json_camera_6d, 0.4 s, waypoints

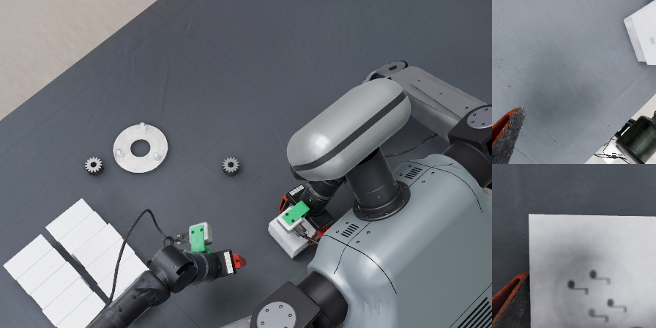R 116 143 1402, -30 61 73, -64 -70 33, 88. L -52 220 1289, 32 14 93, 92 -28 -28, 91. Camera 1390, 0 -43 -90
{"right": {"position": [0.116, 0.143, 1.402], "rotation": [-0.711, 0.364, -0.602, -0.635, -0.700, 0.326], "gripper": 0.088}, "left": {"position": [-0.052, 0.220, 1.289], "rotation": [-0.222, -0.949, 0.223, 0.920, -0.280, -0.276], "gripper": 0.091}}

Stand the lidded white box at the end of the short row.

{"right": {"position": [0.118, 0.149, 1.407], "rotation": [-0.708, 0.365, -0.605, -0.639, -0.696, 0.328], "gripper": 0.046}, "left": {"position": [-0.052, 0.220, 1.289], "rotation": [-0.226, -0.949, 0.220, 0.920, -0.282, -0.272], "gripper": 0.092}}
